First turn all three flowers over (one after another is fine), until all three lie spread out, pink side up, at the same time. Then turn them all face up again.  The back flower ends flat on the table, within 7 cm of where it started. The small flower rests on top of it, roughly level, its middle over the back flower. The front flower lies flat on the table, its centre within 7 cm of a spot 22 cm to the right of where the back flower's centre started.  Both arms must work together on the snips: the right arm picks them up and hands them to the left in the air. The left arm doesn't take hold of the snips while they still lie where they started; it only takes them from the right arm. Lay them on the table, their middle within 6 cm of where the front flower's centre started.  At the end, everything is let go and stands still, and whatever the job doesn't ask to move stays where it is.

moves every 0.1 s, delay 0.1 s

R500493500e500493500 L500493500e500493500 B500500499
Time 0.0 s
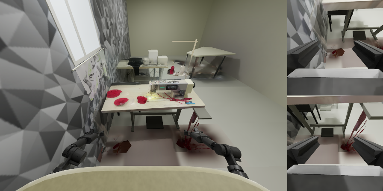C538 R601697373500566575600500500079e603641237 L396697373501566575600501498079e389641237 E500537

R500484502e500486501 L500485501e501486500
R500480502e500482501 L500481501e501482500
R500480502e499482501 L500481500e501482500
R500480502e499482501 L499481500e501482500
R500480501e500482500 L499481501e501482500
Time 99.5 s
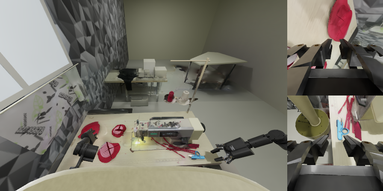C538 R621690316443582503505500600039e664603247 L394687361477570567453431556019e416640235 E500537

L509494498488524507504
L515494498483533508500e442496539
L517490500481539509505e439487556
L517489499479542510500
L519490499479542510500
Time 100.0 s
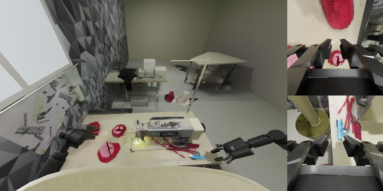C538 R621690316443582503505500600039e664603247 L402683360501587550506450587022e390638254 E500537

L517488500479543511500
L515489500481538510500
L514489500483534509500e504460556
L512492500488529507500e509469540
L508495501492523505500
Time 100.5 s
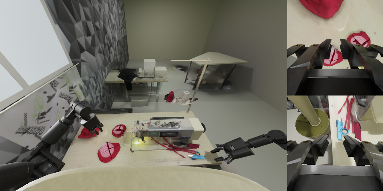C538 R622690316443582503505500600039e664603246 L409679359505599512573488568022e380619287 E500537

L509497501495522505500
L509499501497523505500
L509501501499526504500
L510503501501529504500
L513505501503537505500
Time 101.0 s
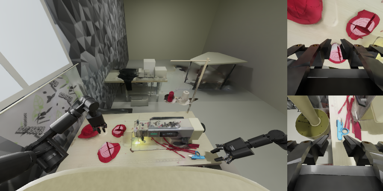C538 R621690316443582503505500600039e664603247 L414679359500600504597499526022e382611296 E500537

L515507502504545506500
L515509502504547507500
L516509501504548507500
L516508501504547506500
L516508502504547506500e498504496
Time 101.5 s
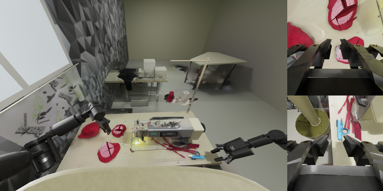C538 R621690316443582503505500600039e664603247 L423684359496599513581511443022e380609297 E500537

L516508502504548507500e500507494
L516509501504547506500
L514507501503540505500
L511506501503532504500e501507494
L513514501502525503500e510516490
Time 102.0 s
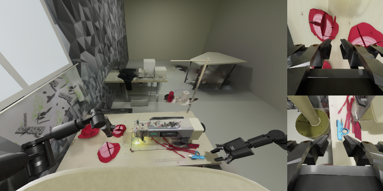C538 R622690316443582503505500600039e664603247 L431688361500597522510522403022e378610296 E500537

L514523500501519503500
L512521501501510501500
L508517502e516515490
L504509501e514513491
L502503499
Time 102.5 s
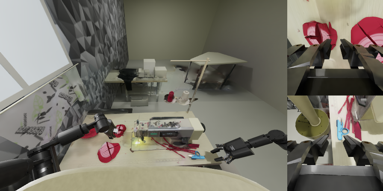C538 R621690316443582503505500600039e664603247 L436697361503597524487524404022e383616292 E500537

hold
hold
hold
L501506502
L502514503
L502518505
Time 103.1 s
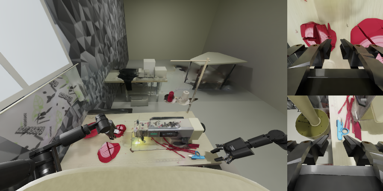C538 R621690316443582503505500600039e664603247 L436699362503597524487524404022e385617291 E500537

L503521505e517509494
L502517504e516509493
L501512502
L501509503
L501508502
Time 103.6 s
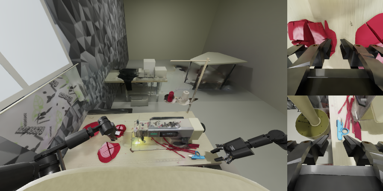C538 R621690316443582503505500600039e664603247 L437708364503597523487524404022e390620289 E500537

L500504501
hold
L500500500500500501475
L500500500500500501475
L499499501501500501486e503502498
